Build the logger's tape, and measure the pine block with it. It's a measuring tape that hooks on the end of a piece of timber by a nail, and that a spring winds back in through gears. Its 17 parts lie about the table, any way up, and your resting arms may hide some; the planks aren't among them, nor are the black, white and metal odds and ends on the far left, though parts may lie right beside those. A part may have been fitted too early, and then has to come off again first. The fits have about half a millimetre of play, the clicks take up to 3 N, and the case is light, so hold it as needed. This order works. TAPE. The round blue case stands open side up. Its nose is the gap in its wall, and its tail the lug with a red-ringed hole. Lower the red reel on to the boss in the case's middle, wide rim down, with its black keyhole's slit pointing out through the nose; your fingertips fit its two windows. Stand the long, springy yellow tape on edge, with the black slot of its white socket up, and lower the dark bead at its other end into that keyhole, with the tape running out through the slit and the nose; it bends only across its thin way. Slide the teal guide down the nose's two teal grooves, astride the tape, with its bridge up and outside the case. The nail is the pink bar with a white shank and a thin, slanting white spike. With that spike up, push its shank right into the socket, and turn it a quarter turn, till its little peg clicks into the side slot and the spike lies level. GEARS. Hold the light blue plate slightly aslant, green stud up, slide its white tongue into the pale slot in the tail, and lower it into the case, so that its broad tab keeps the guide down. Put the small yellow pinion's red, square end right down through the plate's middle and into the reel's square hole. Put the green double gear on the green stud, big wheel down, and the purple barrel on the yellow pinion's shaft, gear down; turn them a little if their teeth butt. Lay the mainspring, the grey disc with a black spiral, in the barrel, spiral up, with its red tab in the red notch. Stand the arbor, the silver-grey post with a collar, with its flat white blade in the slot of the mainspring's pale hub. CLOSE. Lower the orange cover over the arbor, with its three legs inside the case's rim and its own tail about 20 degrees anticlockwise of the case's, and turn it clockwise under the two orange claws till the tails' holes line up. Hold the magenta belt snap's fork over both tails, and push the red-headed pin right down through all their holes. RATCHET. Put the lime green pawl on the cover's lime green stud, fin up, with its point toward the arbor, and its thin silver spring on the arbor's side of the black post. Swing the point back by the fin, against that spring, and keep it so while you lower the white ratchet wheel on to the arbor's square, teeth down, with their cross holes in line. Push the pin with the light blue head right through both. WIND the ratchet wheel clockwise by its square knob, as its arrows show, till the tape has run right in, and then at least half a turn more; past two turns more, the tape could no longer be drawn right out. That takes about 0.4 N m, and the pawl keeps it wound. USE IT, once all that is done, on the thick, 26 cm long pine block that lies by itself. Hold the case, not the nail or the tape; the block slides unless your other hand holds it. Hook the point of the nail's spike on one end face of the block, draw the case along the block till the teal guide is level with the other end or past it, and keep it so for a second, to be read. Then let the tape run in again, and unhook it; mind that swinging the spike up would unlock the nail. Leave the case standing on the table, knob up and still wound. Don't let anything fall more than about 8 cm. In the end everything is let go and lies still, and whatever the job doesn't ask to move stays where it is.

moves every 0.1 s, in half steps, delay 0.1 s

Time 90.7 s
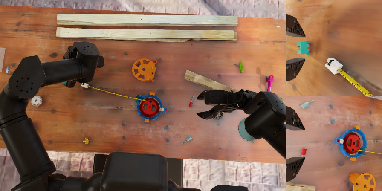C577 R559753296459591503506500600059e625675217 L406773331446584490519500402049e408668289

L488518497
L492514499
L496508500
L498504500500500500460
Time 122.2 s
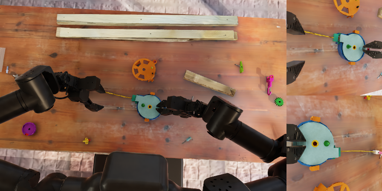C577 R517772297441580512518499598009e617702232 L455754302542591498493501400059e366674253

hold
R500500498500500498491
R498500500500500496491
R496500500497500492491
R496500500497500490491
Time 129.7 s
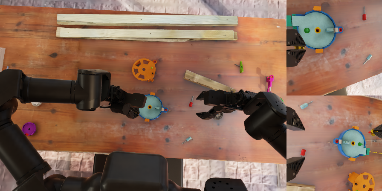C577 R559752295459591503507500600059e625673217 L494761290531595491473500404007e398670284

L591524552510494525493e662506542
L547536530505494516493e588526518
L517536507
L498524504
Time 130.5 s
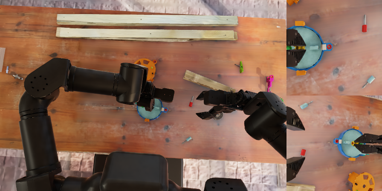C577 R559752295459591503507500600059e625673217 L508767298517599497476501403007e425671294

L500502500
L498504500
L496506500
L496506500
L494504501
L494504501
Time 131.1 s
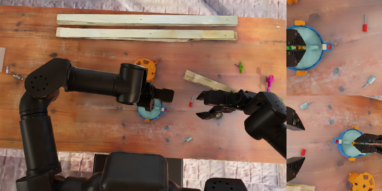C577 R559752295459591503507500600059e625673217 L508768298517599497476501403007e425672294

L496504500
L498506500
L500506500
L498504502
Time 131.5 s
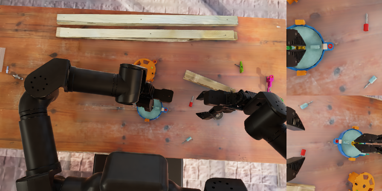C577 R559752295459591503507500600059e625673217 L507769298517599497476501403007e425672294

L498504502
L500506500e496514500
L500508500e496516500
hold
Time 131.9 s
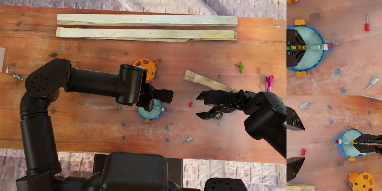C577 R559752295459591503507500600059e625673217 L507770298516599497476501403007e425674294

L498502500
L498504500
L500504500
hold
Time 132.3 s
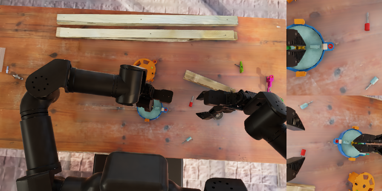C577 R559752295459591503507500600059e625673217 L507771298517599497476501403007e425675294

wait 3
L498500500
L498498500
L498498500500508500493
L500498500500514500493
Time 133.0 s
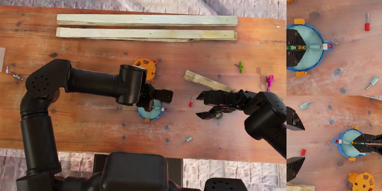C577 R559752295459591503507500600059e625673217 L507771298517599497475501403007e425674294

L498498500500520500493
L498498500500526500493
L498498500500526500493
L496498500500526500493
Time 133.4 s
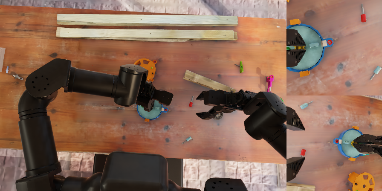C577 R559752295459591503507500600059e625673217 L507771298516598494460501408007e425671294

L496498500500522500493
L498498500502516502493
L498502502502508502493
Le496512500
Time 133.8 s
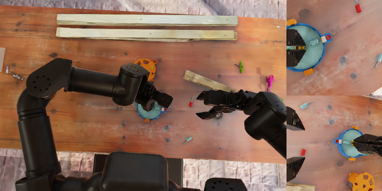C577 R559752295459591503507500600059e625673217 L507771298515599492447501415007e425669293

L498504502e494516501
L500504500
hold
hold
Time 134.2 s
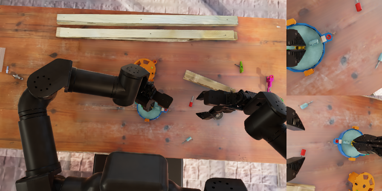C577 R559752295459591503507500600059e625673217 L507772298515599492446501416007e425671294

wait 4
L498506500
L498512498
L498510498
L498506498
L498506498
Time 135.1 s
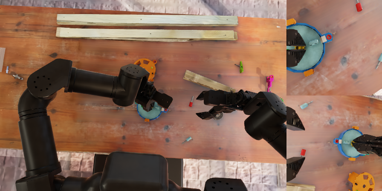C577 R559752295459591503507500600059e625673217 L507772298515599492447501415007e425671294

L498506498
L498506498
L498506498
L498506498
L498506498
L498502498
L500498498
L500500500500500500525
L498500500500500500525
L498500500500500500521
L500500498500500500508
hold
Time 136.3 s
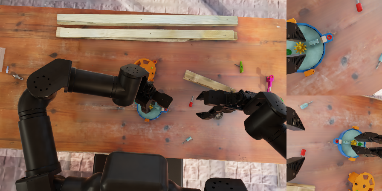C577 R559752295459591503507500600059e625673217 L507772298515599492447501415030e425671294

hold
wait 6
R516502501500504500510 L500484500
R534504503500510498510 L500468500
R571512506498522496508 L508446501497498484513
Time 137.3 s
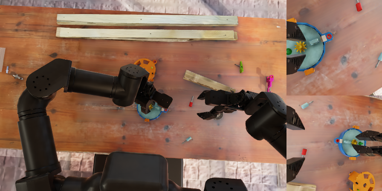C577 R562752296460591504510500599066e625671215 L507769298515599492447501415030e421671293

R595516506498530496500 L514434499493496468513
R619520508497538492500 L518452498490492451510
R629522507495540492500 L525472492487490439500
R633522506495540492500 L519486488483490439500
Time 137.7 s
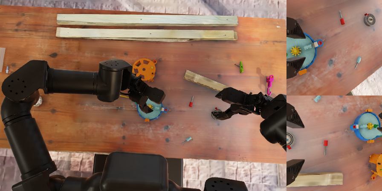C577 R581755298464593512531500595069e625665210 L511759298542590488452511413043e408673289

R633520508495542492500 L523484486482492437500
R631520509495542492500 L521486490484490437500
R633522508495542492500e498490504 L517490492483488439500
R631522507495540494500e501498510 L517490490483490439500
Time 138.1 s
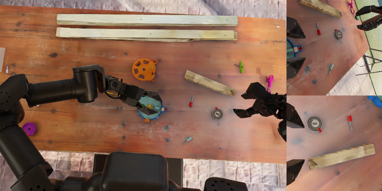C577 R608759300474595518558500582069e624662208 L517754295579559483465521409043e391691280

R633520506494540495500 L516492495483488439500
R631520511494542495500 L516494495483488439500
R625520511496542496500 L517494492483490439500
R625520511496540496500 L515498493483492445500
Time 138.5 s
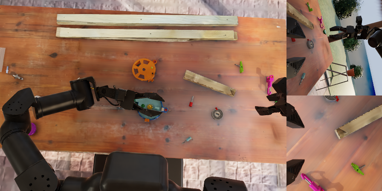C577 R637763301484597521579500561069e625666211 L521749294598514485482523404043e392709273

R627520511494540497500 L514500497486490451500
R614518514494536499500 L510502499491492467500
R598514516496534498500 L506506499492496481500
R565508514500524500500 L500502504497498490500
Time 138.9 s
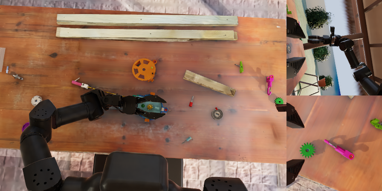C577 R662767302493598518593500537069e625676219 L524748293598482490493518402043e403726268

R539506513502516502500 L500504500
R519502508500508500500
R501500506
R497498506
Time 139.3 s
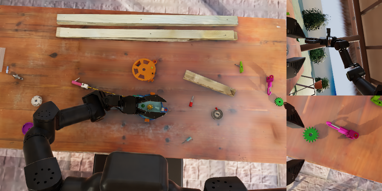C577 R670768303495598518596500528069e624682224 L525748293597480491494518402043e405728267

R498498504
hold
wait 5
R490510501
R478522504
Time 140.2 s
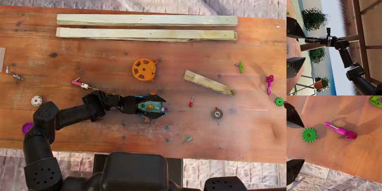C577 R670768304495598519596500528069e624683225 L524748293597480491494518402043e405728267

R466536505500502500500
R462544505
R474542502
R488536503
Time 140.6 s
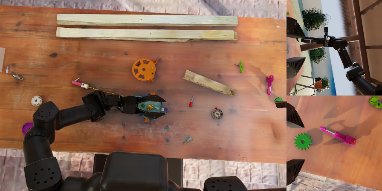C577 R664775305495598520597500526069e623684225 L524748293597480491494518402043e405728267

R496522502
R500514500
R502506498500500500460
R500504498500500500460
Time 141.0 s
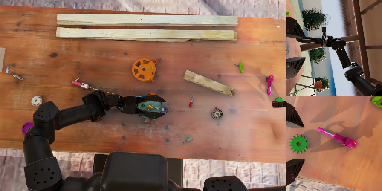C577 R663778306494598520596500526064e623686226 L524748293597480491494518402043e405728267

R502504498500500500460
R502502498500500500460
R502502496498500498460
R500502498498500500460
